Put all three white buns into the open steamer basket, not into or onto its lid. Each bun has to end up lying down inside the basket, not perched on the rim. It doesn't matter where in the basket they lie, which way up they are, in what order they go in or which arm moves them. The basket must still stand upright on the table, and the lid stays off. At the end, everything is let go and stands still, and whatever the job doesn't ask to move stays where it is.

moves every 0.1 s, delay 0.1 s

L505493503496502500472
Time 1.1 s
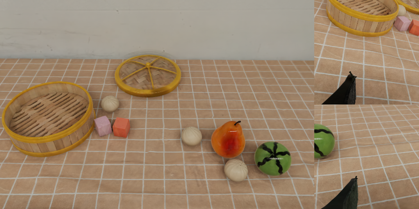C542 R595600293520539590598493481100 L436597291508538592598478500100

L509487505492505501472
L519474516487509502486
L528466525483512502500
L532469530485511503500
L532475531488509503500
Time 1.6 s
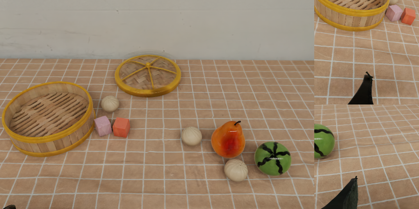C542 R595600293520539590598493481100 L444588297517554582598481492072

L530482530490506503500
L520488522493503503500
L522491522495504503500
L527493524494505503500
L532492528494505503500
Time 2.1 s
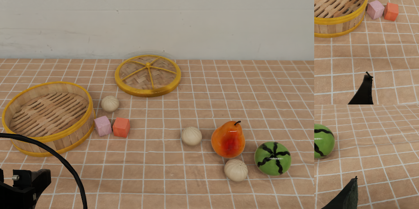C542 R595600293520539590598493481100 L454583307521565574598484486072

L524493521496504502500
L525496520497504503500
L530499521496504504500
L536498525496504503500
L527498519497503502500
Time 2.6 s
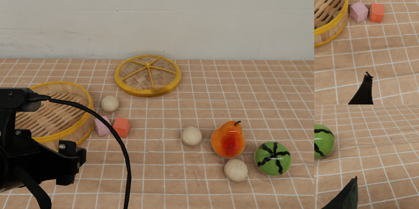C542 R595600293520539590598493481100 L466583316522571567597488481072

L528501517498503503500
L532502518498504503500
L538504521498504503500
L528502515498503502500
L529504514499503502500
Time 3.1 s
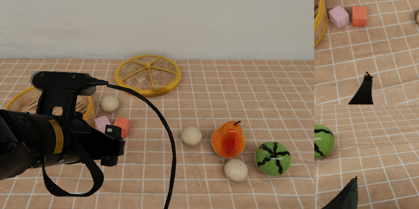C542 R595600293520539590598493481100 L479584324523574563597491476072

L533506514499503503500
L539508516498504503500
L529506512499502502500
L529507510499502502500
L533509510500503502500
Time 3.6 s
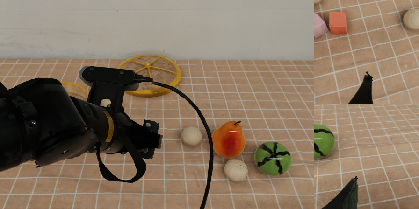C542 R595600293520539590598493481100 L491588329523576560596493472072

L540512512500504502500
L530508509
L530509507500502501500
L534511507500503501500
L541514507500503502500
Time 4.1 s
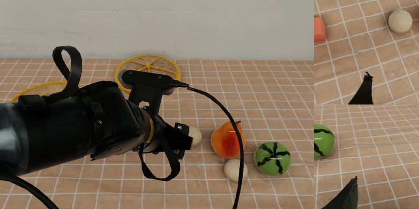C542 R595600293520539590598493481100 L504593332523577559595496468072

L530511505500502502500
L529512503500502502500
L532514503501503502500
L539516503501503502500
L529512502
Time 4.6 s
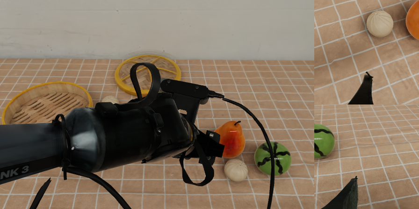C542 R595600293520539590598493481100 L518599334524578557593499463072

L529513500501502501500
L531515499501502501500
L535518498501503501500
L528514498
L523512498
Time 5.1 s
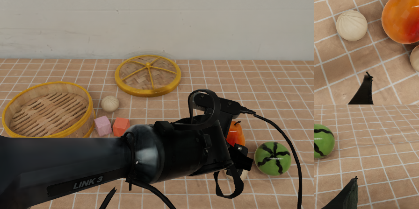C542 R595600293520539590598493481100 L530607333525579557592500460072

L520510498501501500500
L519509498
L517508498501502501500
L515506498
L512504499
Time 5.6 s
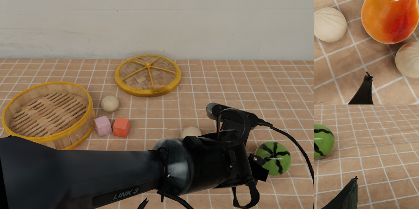C542 R595600293520539590598493481100 L536611332525579556591501458072

L510504499
L510504499
L509504499
L509504499501501500500
L507502499
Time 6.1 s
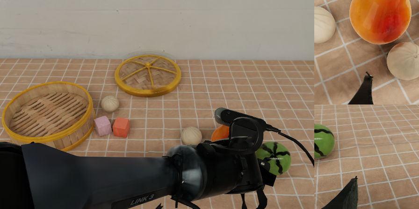C542 R595600293520539590598493481100 L540613332525579556590502457072

L505500500
L505498500
L505498500
L504498500
L504498500
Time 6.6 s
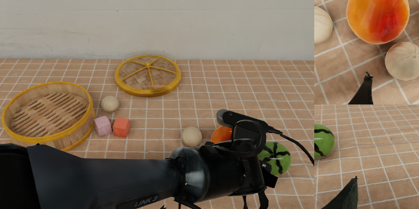C542 R595600293520539590598493481100 L540614332525579556590502457072

L503499500
hold
hold
hold
hold
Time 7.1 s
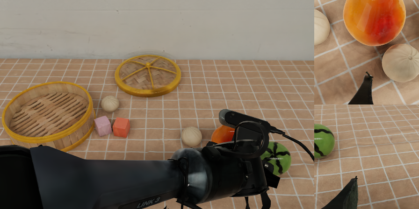C542 R595600293520539590598493481100 L541613332526578557590502457072

L505509507
L509517512
L510521514
L507520513
L505516512
L503512511
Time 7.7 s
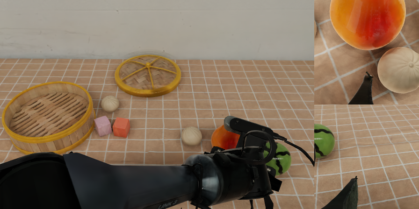C542 R595600293520539590598493481100 L545621334525579556590503456072

L502510509
L502508508
L502507507
L502506507
L502506507
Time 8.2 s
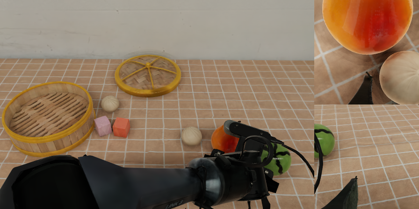C542 R595600293520539590598493481100 L546626336525579556590503456072

L501506507
L500503506
L500501505
L500499504
L500498504
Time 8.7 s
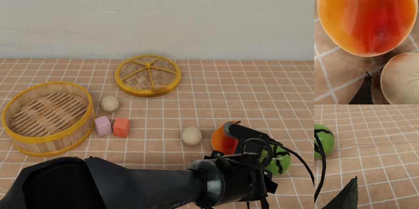C542 R595600293520539590598493481100 L546627337525579556590503456072

L499499504
L499499503
L499499503
hold
hold
hold
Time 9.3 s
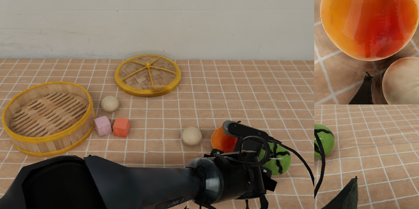C542 R595600293520539590598493481100 L546627338526578557590502456072

hold
hold
L500500499500500501466
L500500499500500500466
L500500500500500500480
L499500500500499501495
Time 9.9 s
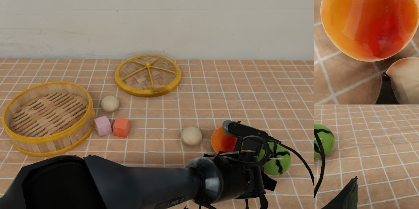C542 R595600293520539590598493481100 L546627338526578557590502456042

hold
hold
hold
L499500501500500500506
hold
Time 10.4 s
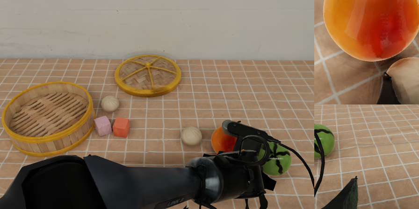C542 R595600293520539590598493481100 L546627338525578557590502457042

hold
L498491498
L495482496
L483470498500499500500
L473461501
L466463506500497499500
L462470512500496499500
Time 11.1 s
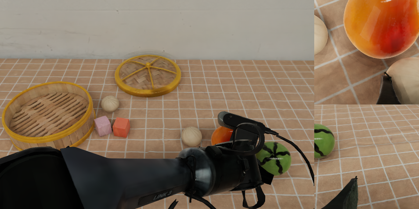C542 R595600293520539590598493481100 L540617338525578557591503458042

L460477513500496499500
L473486508
L474488509500498499500
L471488512500498498500
L466486514500497498500
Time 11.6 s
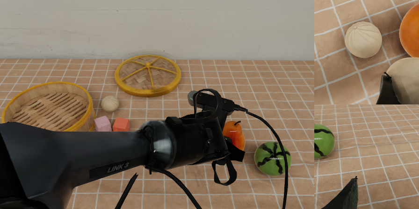C542 R595600293520539590598493481100 L525612344520579558593504463042

L475488511
L475489512500498498500
L471491513500498498500
L467490515500497498500
L475491512500498498500
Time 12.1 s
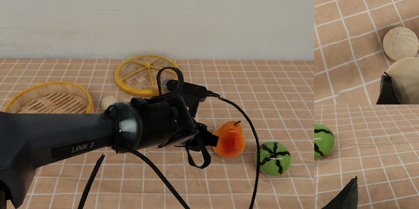C542 R595600293520539590598493481100 L512609350517579559595503468042

L475491512501497498500
L471491514501497498500
L467490516501496498500
L475491512501498498500
L474491512501497498500
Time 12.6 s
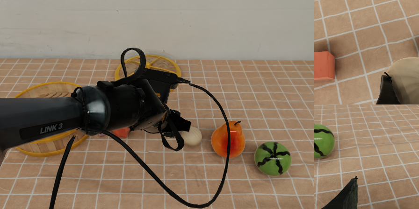C542 R595600293520539590598493481100 L499607357513579560597504475042

L471491514501497498500
L467490516501496497500
L476491512501497497500
L475491512501497498500
L472491514501497498500
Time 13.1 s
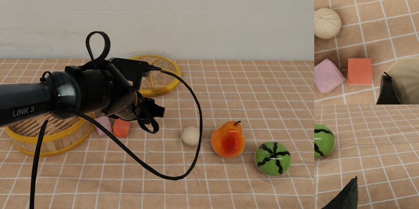C542 R595600293520539590598493481100 L486606363509579560598503480042

L467490517501496498500
L476490514502497498500
L476488515503497497500
L473487518503496497500
L470486520503496497500
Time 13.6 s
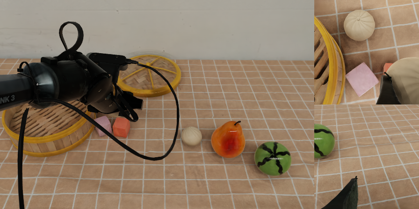C542 R595600293520539590598493481100 L474606368506580559599503486042

L477487517503497498500
L476491516502497498500
L471494517502497498500
L467497519501496499500
L475499515501497499500
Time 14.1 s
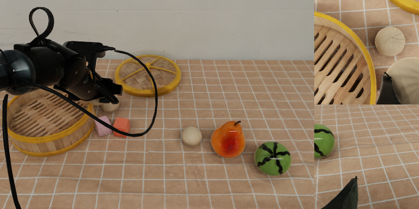C542 R595600293520539590598493481100 L461603375504579561600502492042

L475500516501497499500
L472500517501497499500
L467501520501497499500
L474500515
L474503514500497499500
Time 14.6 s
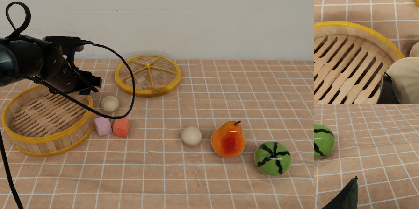C542 R595600293520539590598493481100 L448604381500579561600502497042

L472506516500497499500
L468508519501497498500
L476506514
L477510514501498499500
L479512514
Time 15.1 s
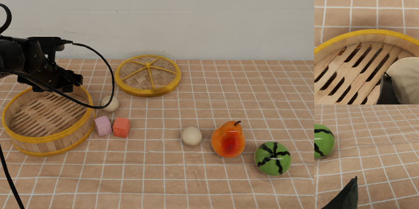C542 R595600293520539590598493481100 L436608386498580560600502501042

L480513515502498499500
L484510513503498499500
L489509511503498499500
L494508509503499499500
L497508508503500499500
